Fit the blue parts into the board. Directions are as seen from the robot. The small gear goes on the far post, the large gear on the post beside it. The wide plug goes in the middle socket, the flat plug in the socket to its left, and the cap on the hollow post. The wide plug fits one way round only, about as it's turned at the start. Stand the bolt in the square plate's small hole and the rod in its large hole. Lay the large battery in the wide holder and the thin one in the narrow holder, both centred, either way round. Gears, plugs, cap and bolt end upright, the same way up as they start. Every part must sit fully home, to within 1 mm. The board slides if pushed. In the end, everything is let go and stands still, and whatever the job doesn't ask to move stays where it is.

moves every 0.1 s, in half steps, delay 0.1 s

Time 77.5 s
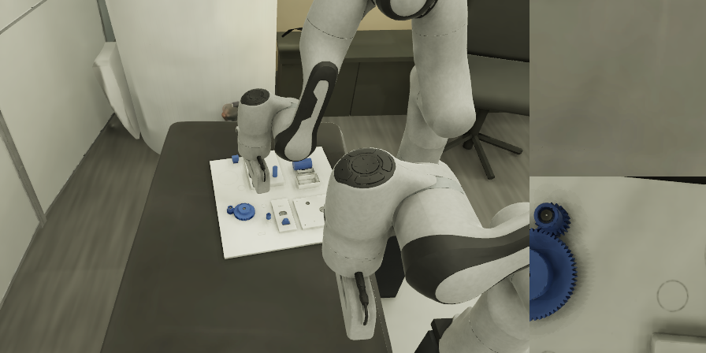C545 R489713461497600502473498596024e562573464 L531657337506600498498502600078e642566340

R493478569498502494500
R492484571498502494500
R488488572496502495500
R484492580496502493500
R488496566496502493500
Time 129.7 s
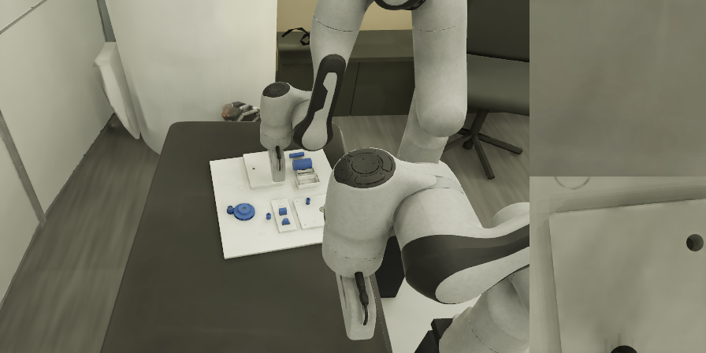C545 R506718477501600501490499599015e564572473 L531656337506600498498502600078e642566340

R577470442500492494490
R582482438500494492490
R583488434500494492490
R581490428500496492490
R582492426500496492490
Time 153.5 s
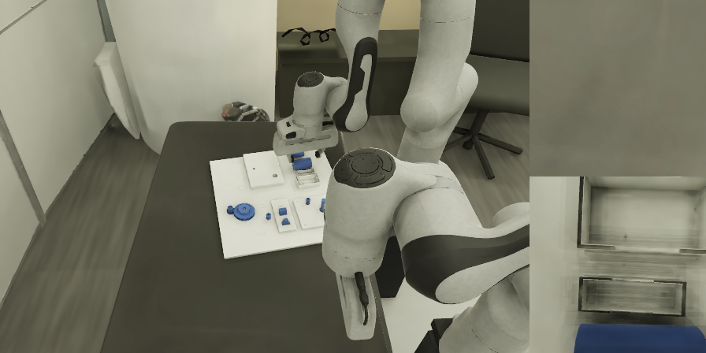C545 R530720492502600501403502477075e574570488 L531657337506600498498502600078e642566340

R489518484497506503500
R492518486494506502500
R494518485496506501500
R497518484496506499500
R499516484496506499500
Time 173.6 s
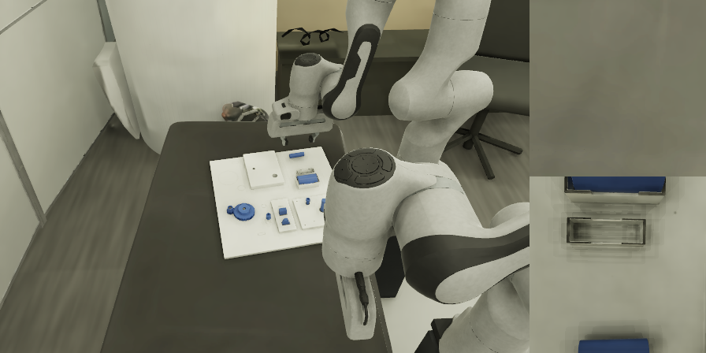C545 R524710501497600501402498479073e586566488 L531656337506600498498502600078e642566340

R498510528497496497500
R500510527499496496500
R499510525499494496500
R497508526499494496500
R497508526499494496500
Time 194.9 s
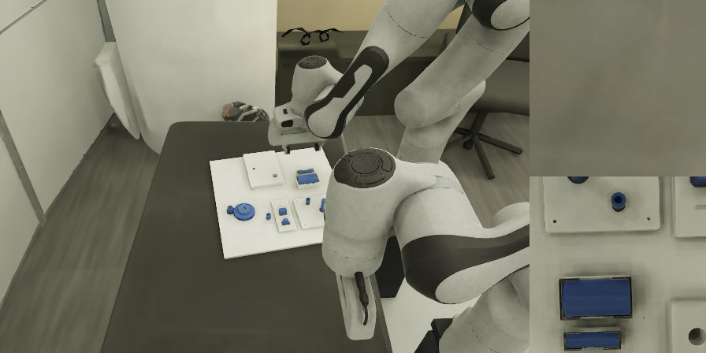C545 R525697476499600503401499484077e598563442 L531656337506600498498502600078e642566340

R509538503493492498500
R507532502495492497500
R505528503495492497500
R504526501495494497500
R506526500495496497500
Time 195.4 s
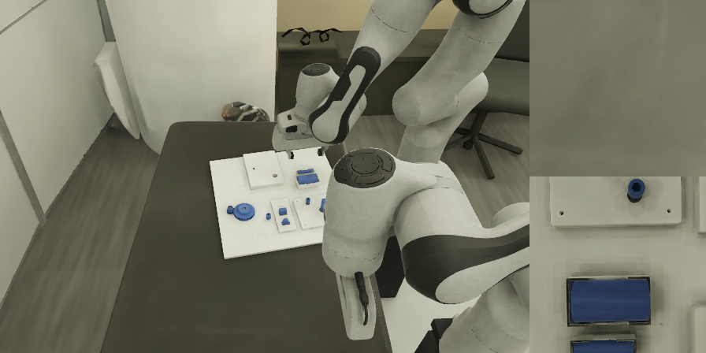C545 R528704477499600502401499483077e591562451 L531656337506600498498502600078e642566340

R506526498495496497500
R505526496
R503520495
R500516494494498500500
R498510494494498500500
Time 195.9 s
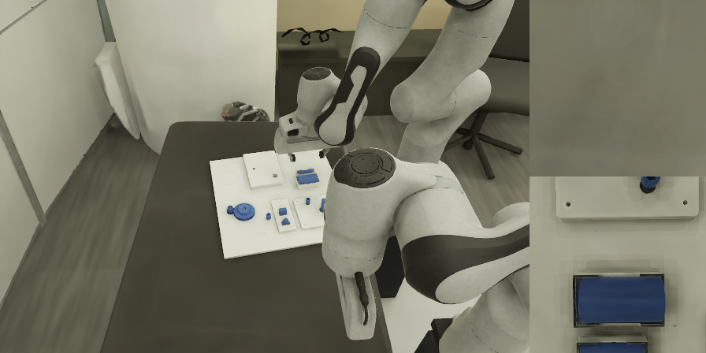C545 R530707478500600502402500483077e587562457 L531656337506600498498502600078e642566340

R498508494
R498506494
R498506494
R498504494
R499504496
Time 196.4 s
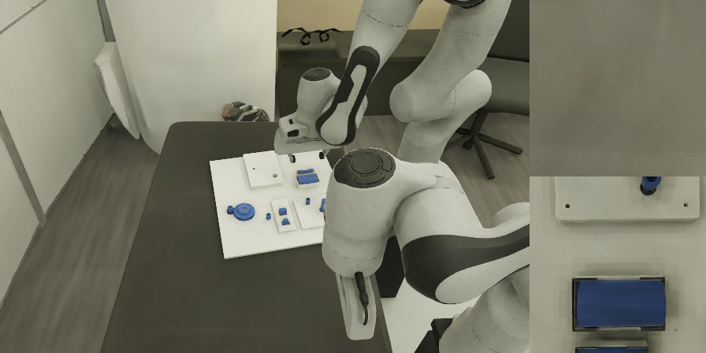C545 R530708478500600501402500482077e587562460 L531656337506600498498502600078e642566340

hold
hold
hold
hold
R496498501
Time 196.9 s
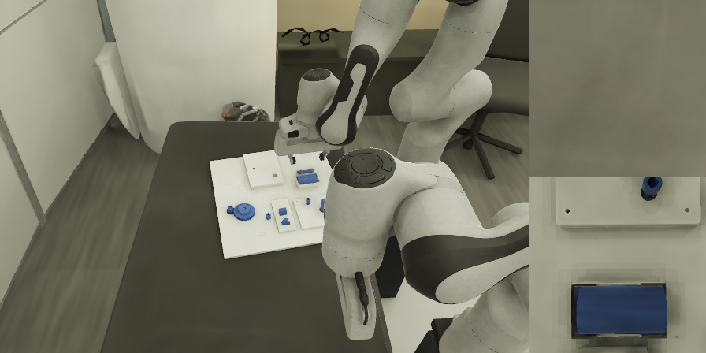C545 R530709477500600499402500482077e586562462 L531656337506600498498502600078e642566340

R496498501
R496498501
hold
hold
R501506496
R503514491
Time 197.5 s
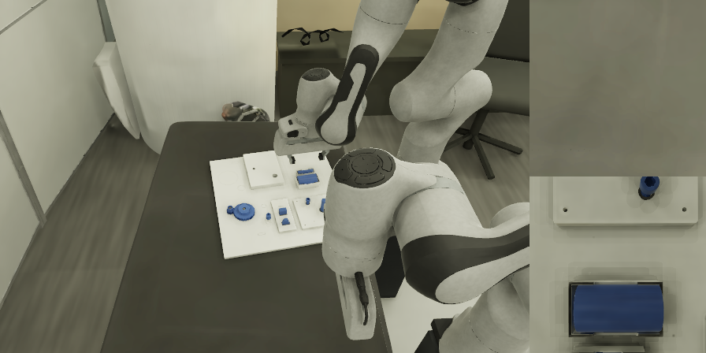C545 R529708477500600499402500481077e586563463 L531656337506600498498502600078e642566340

R504522486
R507528481
R510536478492502502500e469520607
R511540474492502500500e457526594
R508542471493502498500e449528575
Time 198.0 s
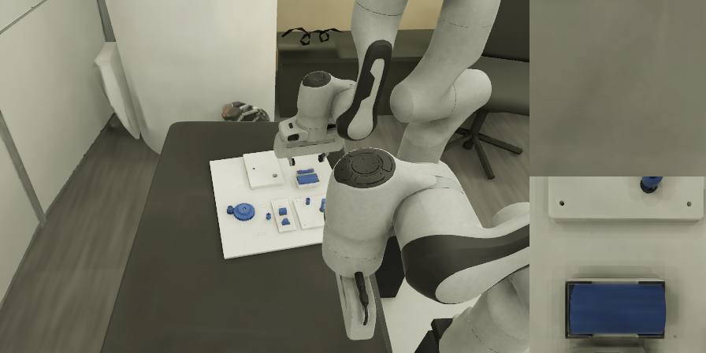C545 R529710477499600502402499481077e585563472 L531656337506600498498502600078e642566340

R501540475
R492536481
R488530489
R488522493
R488520495
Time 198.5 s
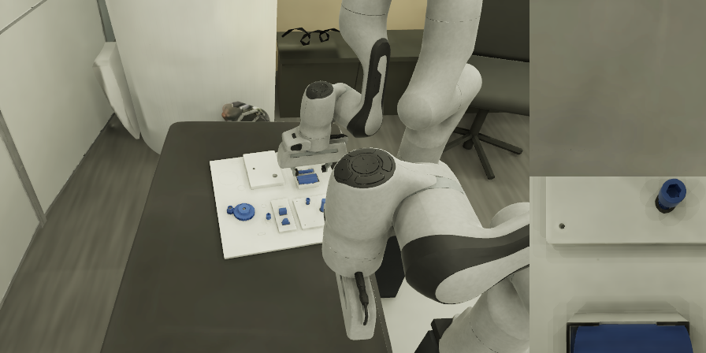C545 R532717473500600499402499482077e577568484 L531656337506600498498502600078e642566340

R489518497
R489514497
R489514497
R487516498
R487514500
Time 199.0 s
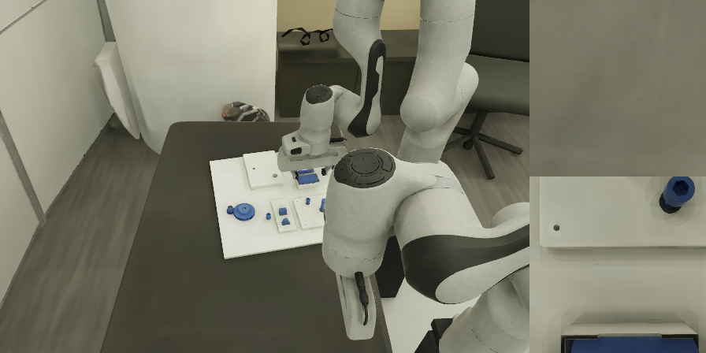C545 R532720472500600499402500482077e573570486 L531656337506600498498502600078e642566340

R487514500
R487512500
R487510500
R485506500
R485504500
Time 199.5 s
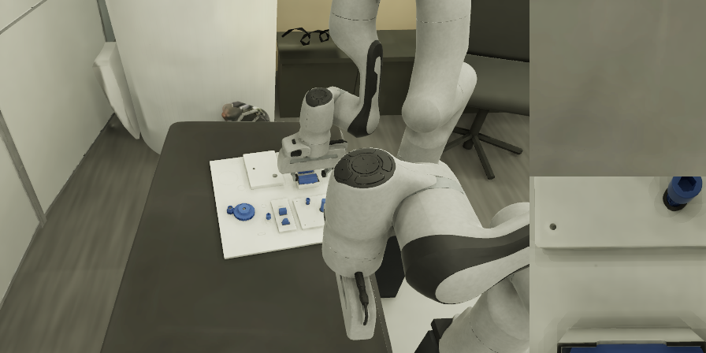C545 R532722472500600499402500482077e571571487 L531656337506600498498502600078e642566340

R485502500
R487502500
R489502499
R494502500
hold
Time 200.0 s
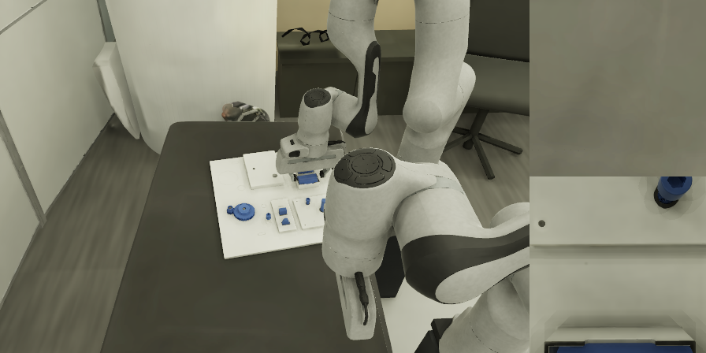C545 R531722472500600499402500482077e570572487 L531656337506600498498502600078e642566340

hold
hold
hold
R500500500500500500477
R500500500500500500477
R500500500500500500491
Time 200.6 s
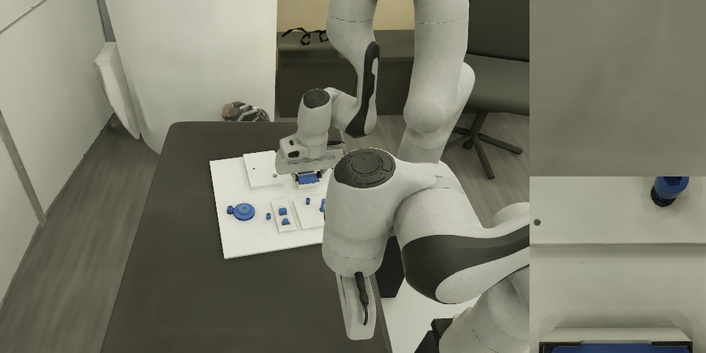C545 R531722472500600499402500482060e569572486 L531656337506600498498502600078e642566340

hold
hold
hold
R500500500500500500507
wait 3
R500500500500500500515
R500500500500500500515
R500500500500500500511
hold
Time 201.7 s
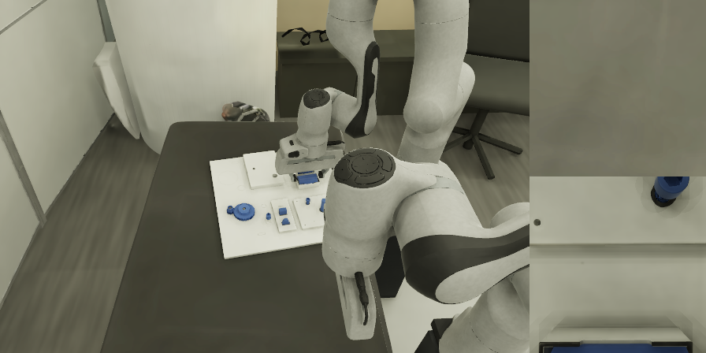C545 R531722472500600499402500482073e569572486 L531656337506600498498502600078e642566340

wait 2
R500494500
R500490500
R501486502
R501482504
R504474505
R509466508
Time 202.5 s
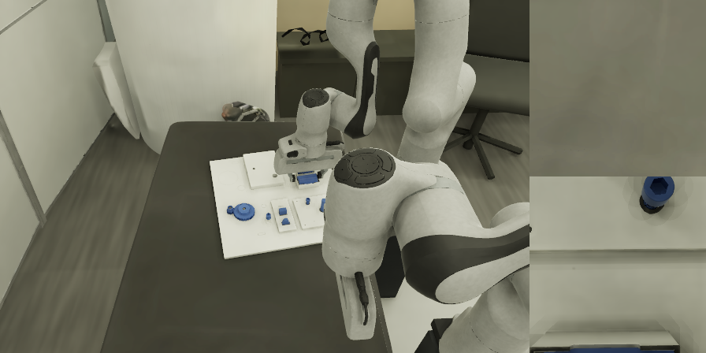C545 R529722471499600498402499482073e570572487 L531656337506600498498502600078e642566340

R513444509
R514420511506498500500
R508384506507496504500
R514400519513494502500e632438253
R520380519515494500500e670454206
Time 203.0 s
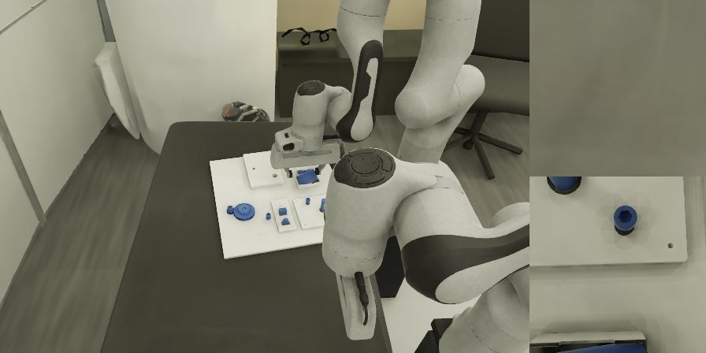C545 R526715470499600493401498484073e578567482 L531656337506600498498502600078e642566340

R522350517514494498500e712476187
R518316511512494499500e749500185
R519330501509494503500e733510221
R510350485505492509500e709520268
R483342476506490513500e686534312
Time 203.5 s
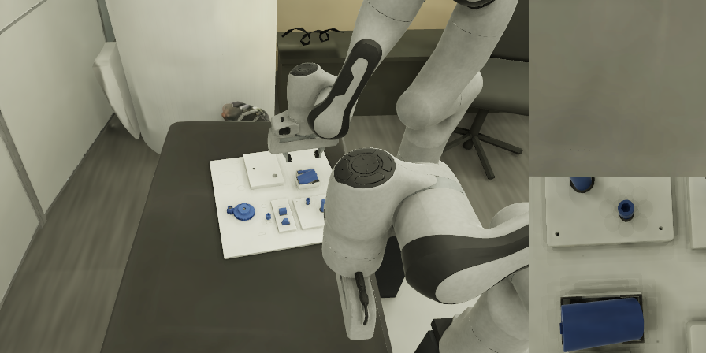C545 R526701473505600497401505485073e593562456 L531656337506600498498502600078e642566340

R466348483505492511500
R452384491502496508500
R448418492497500505500
R453452491
R463474496
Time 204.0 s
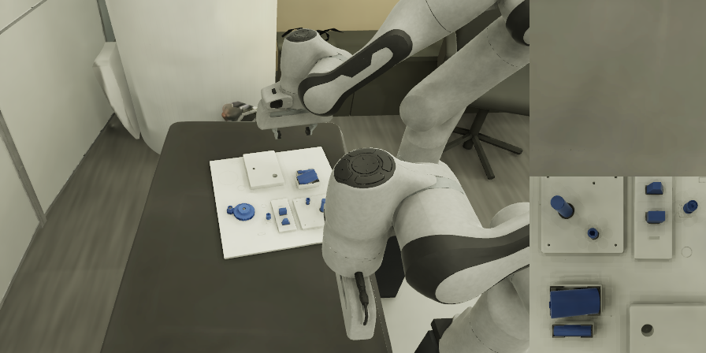C545 R517678470499600502402500481073e613566435 L531656337506600498498502600078e642566340

R475488499
R478500496
R482506495
R484508494
R484508494
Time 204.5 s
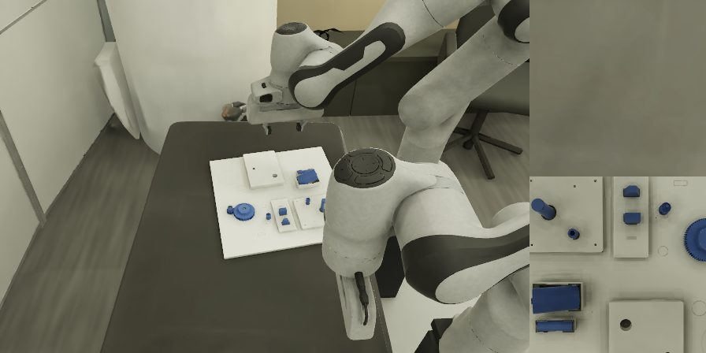C545 R510674469498600501402499482073e609565436 L531656337506600498498502600078e642566340

R484508496
R484510496
R484510496
R489508497
R494508500
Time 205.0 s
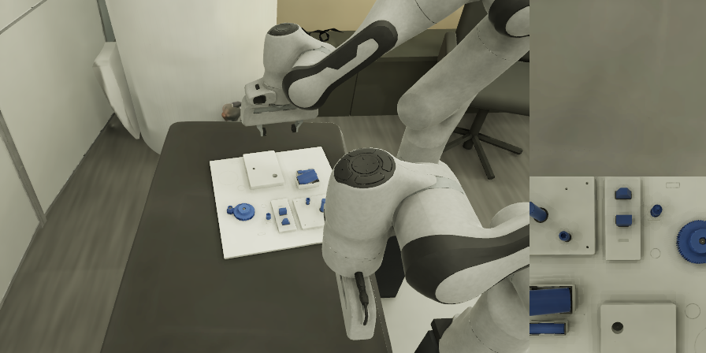C545 R507674468500600500402500482073e606564438 L531656337506600498498502600078e642566340

R498508501
R502508501
R502506501
R502506501
R502506501
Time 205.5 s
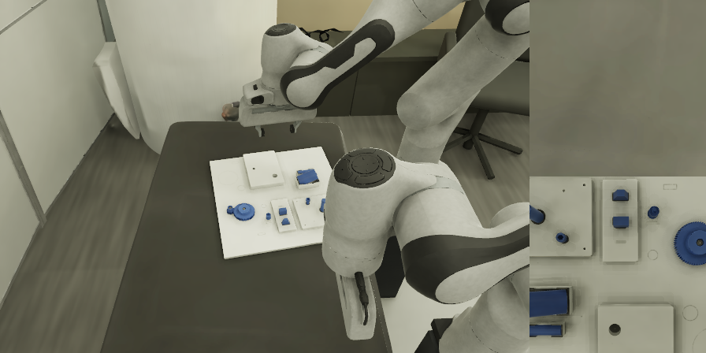C545 R506675468500600500402500482073e605564439 L531656337506600498498502600078e642566340

R502506501
R502504501
R502504501
R502502501
R504502501
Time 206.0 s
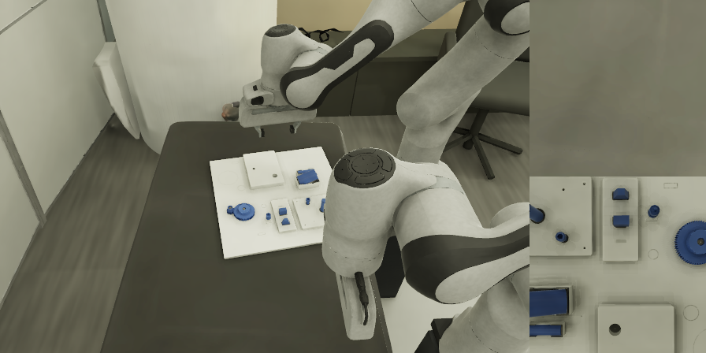C545 R506675468500600500402500482073e604564439 L531656337506600498498502600078e642566340

R504502501
hold
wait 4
R509508503501498496505
R517516508503498489505
R534540515505496480500
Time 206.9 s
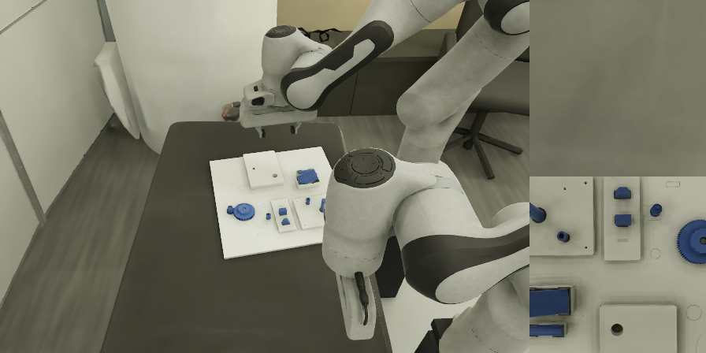C545 R507676468501600500402501482074e603564440 L531656337506600498498502600078e642566340

R544558521505498474500
R550574523502498472500
R550584523500500473500
R546586522499500475500
R537586518500500479500
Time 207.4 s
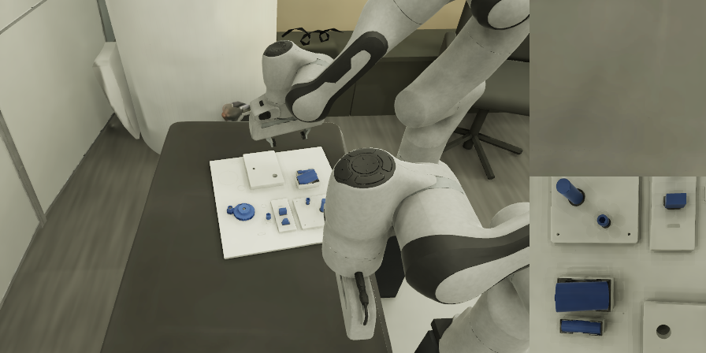C545 R516687473515599505403516480075e598563444 L531656337506600498498502600078e642566340

R531578514499500482500
R523568508495502485500
R518556505494502487500
R511542503493502492500
R507534502494502493500
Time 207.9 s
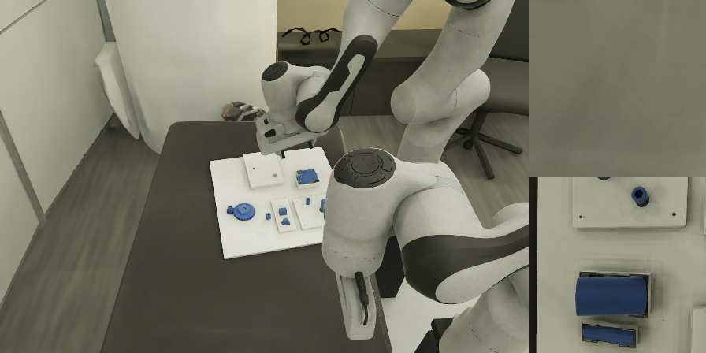C545 R522699476525596509406526479075e588562458 L531656337506600498498502600078e642566340

R504528501496502493500
R503522503498502492500
R502520506498504492500
R502518508498504492500
R505518509499504490500
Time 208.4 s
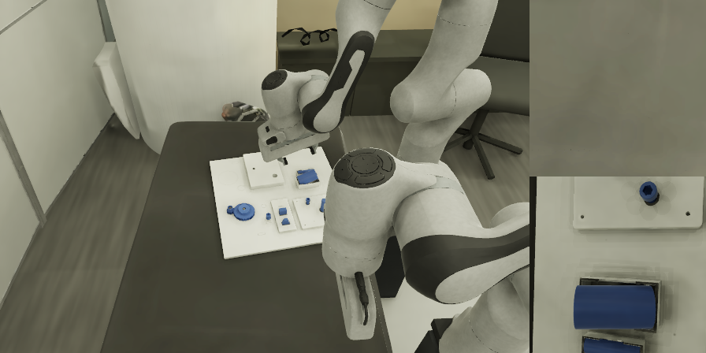C545 R524704476528596508407529479075e583564472 L531656337506600498498502600078e642566340

R504518507499502490500
R504512505499502490500
R501506504500502492500e485508521
R499502504502502493500
R498498507504502493500
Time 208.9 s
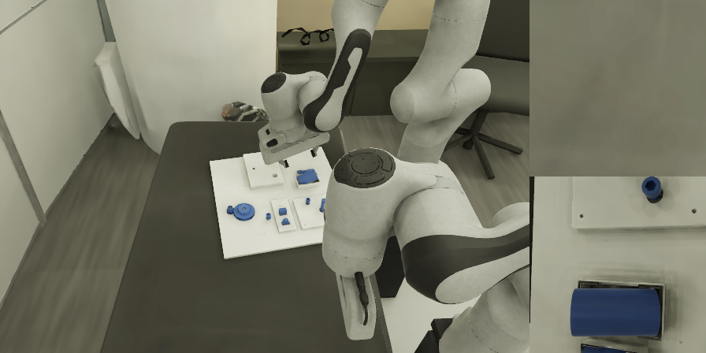C545 R525707476530595505407530479075e581565479 L531656337506600498498502600078e642566340

R498498507504500493500
R500498508504500493500
R500498506
R499500504
hold
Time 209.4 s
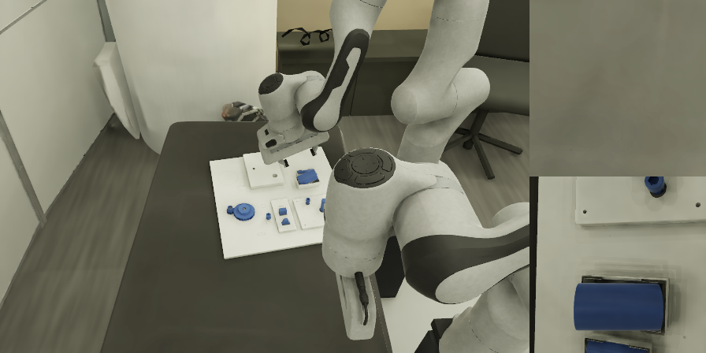C545 R525707477532594507408533479075e581565479 L531656337506600498498502600078e642566340

hold
hold
hold
hold
hold
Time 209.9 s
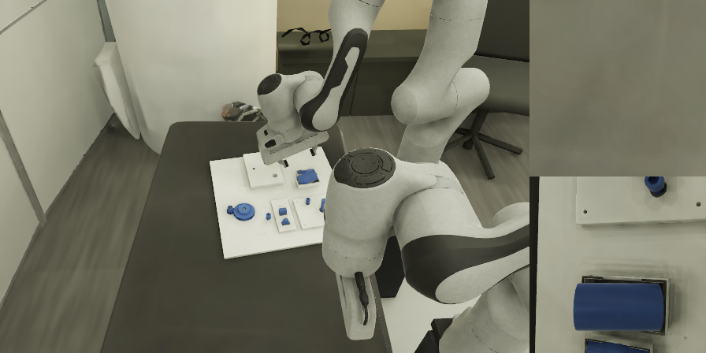C545 R524707477533594507408534480075e580566480 L531656337506600498498502600078e642566340

hold
R503506497
R508512491
R511520486
R514524483
R516530483
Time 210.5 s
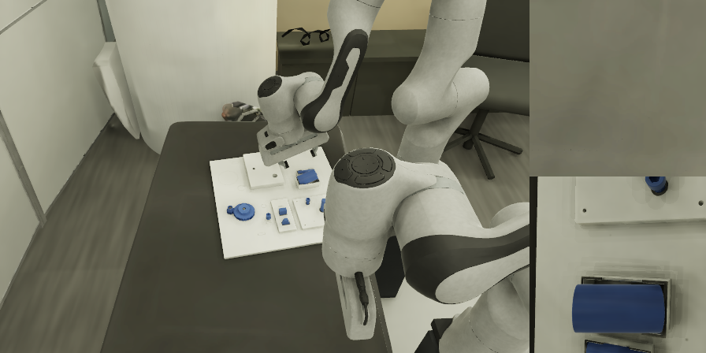C545 R525708476533594508408534480075e579566481 L531656337506600498498502600078e642566340

R518532482
R518534482
R517534480495502504500
R516532483495502506500
R514530485495502506500
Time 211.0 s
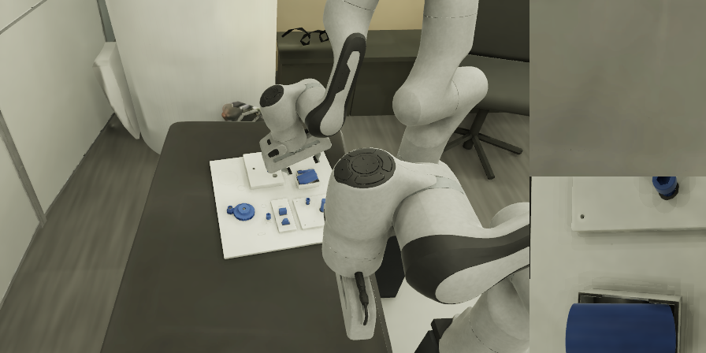C545 R527713474534593509409536480075e576569486 L531656337506600498498502600078e642566340

R511522488
R509520489
R507518490
R505514490
R505514490
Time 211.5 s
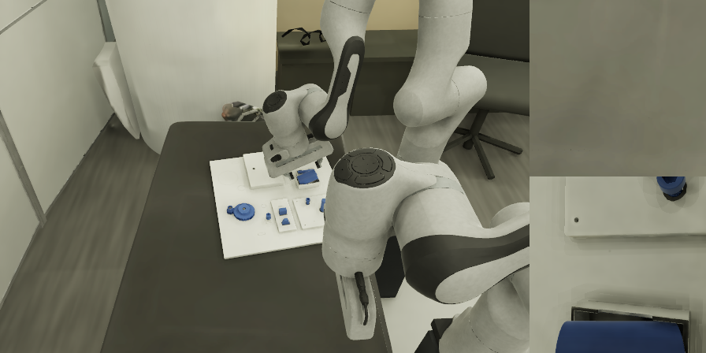C545 R529717473534594508409535480075e573571489 L531656337506600498498502600078e642566340

R506514492
R506512492
R504510493
R504508493
R502508493
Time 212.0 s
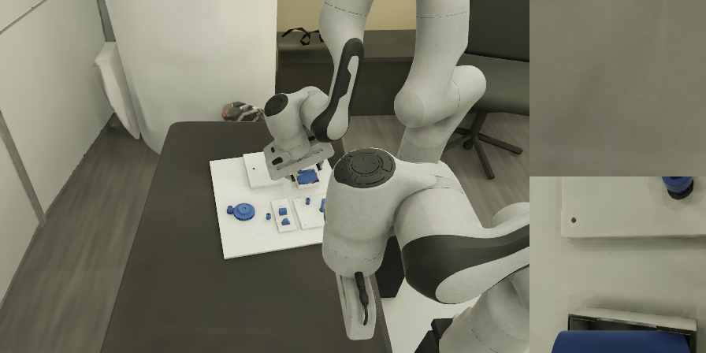C545 R530719473534594508409535480075e572572491 L531656337506600498498502600078e642566340

R502506493
R500504494
R500502494
R500500494
R500500494
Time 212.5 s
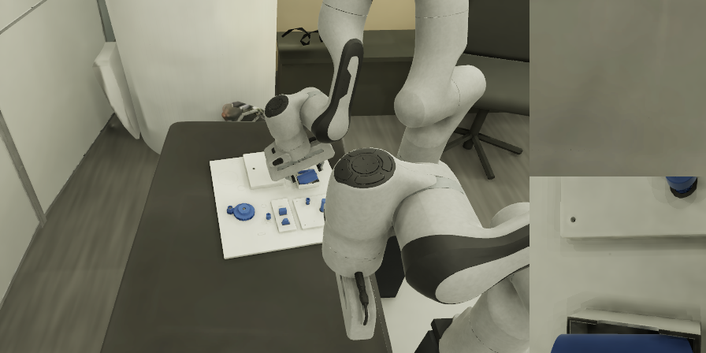C545 R530720473534594508409535480075e571573492 L531656337506600498498502600078e642566340

R503500495
R503500497
hold
hold
hold
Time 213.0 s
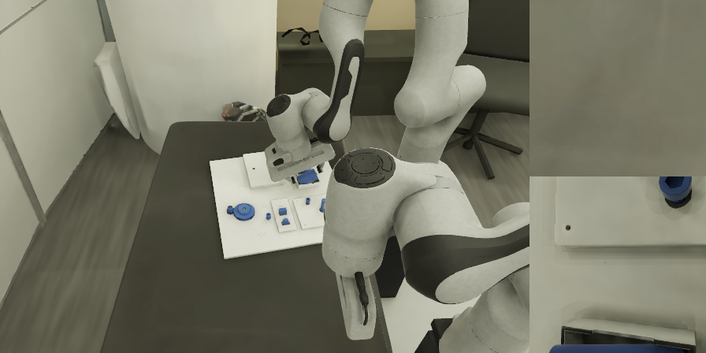C545 R530720472533594506408533480075e571573492 L531656337506600498498502600078e642566340

R501498502
R501498504
R501498504
R501498502
R501496502
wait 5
R501498502502500499477
R500498500502500499477
R500500500500500500487
R499500498500500500495
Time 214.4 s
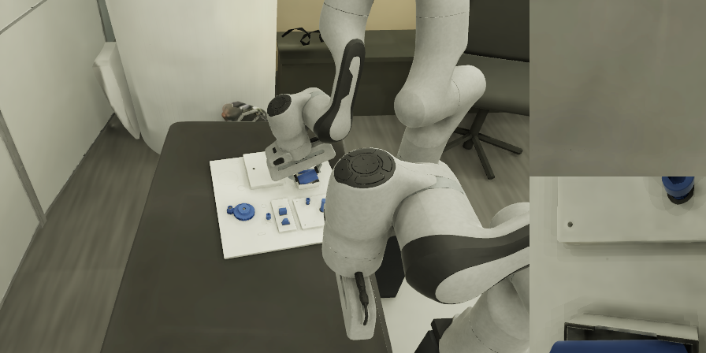C545 R530720472532594507408533480057e572572491 L531656337506600498498502600078e642566340

R499500498500500500495
R499500498500500500495
R499500498500500500505
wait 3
R499500498500504500490
R499498498501506502490
R499496498499506504490
R500494500498504507490
R502492501497502509490
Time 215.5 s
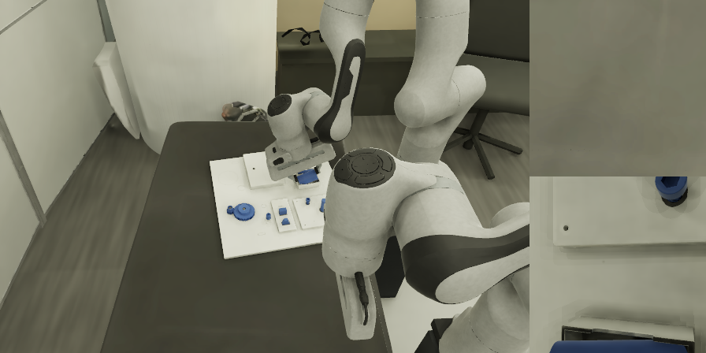C545 R530720472531595506407532482057e572572491 L531656337506600498498502600078e642566340

R504492501495502512490
R506492500496502514490
R507492502494500514490
R507492502496500516490
R507494502496498516490
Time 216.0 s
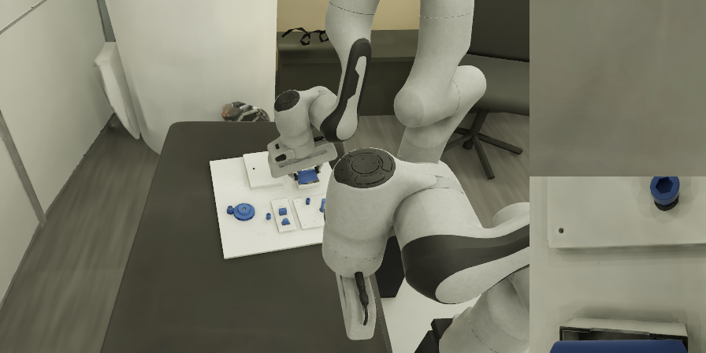C545 R530719472524597505405524483057e574570488 L531656337506600498498502600078e642566340

R507494504496498516490
R507496504496500514490
R508498506496500514490
R508498506496500514490
R507498508495502512490
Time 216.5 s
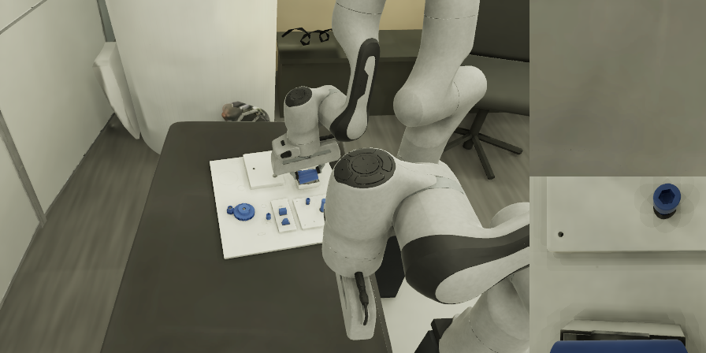C545 R530717471515599503403515481057e577568486 L531656337506600498498502600078e642566340

R507500508497502511490
R505500509497502509490
R503502510498502509490
R501502510
R498502509
